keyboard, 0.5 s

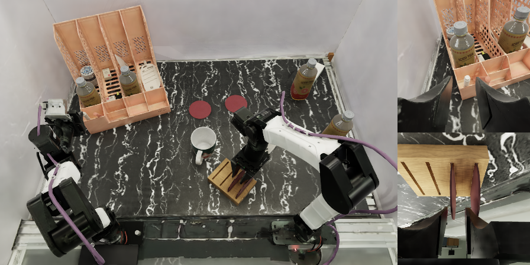R 106 849 338, -11 98 -14, 74 -1 -67, 28. L -437 748 526, -3 7 100, 100 6 2, 34. Camera 938, -3 86 51, 100 3 0

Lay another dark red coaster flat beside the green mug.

R> x28 L> x1
